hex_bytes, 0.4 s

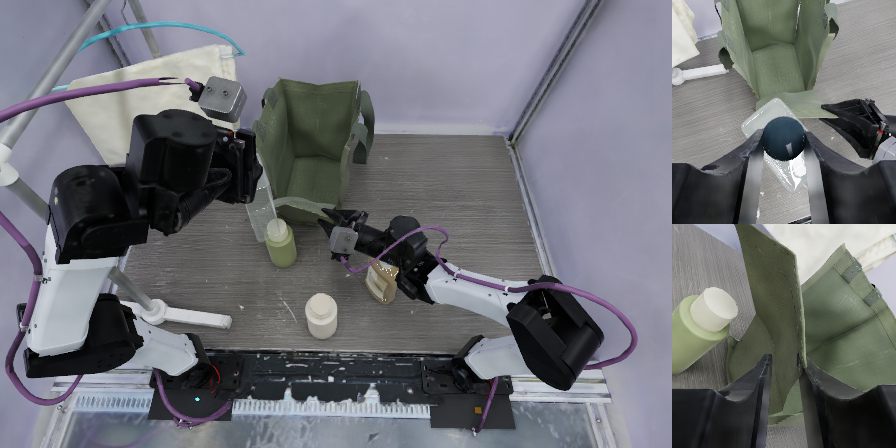R -23 680 428, -91 -2 41, 30 -72 62, 22. L -135 440 372, 29 39 87, 95 1 -32, 33. Camera 909, 0 86 52, 100 0 0

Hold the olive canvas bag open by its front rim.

7F97F880081E7E3812FFF8EC821A1B7EE863805FFF
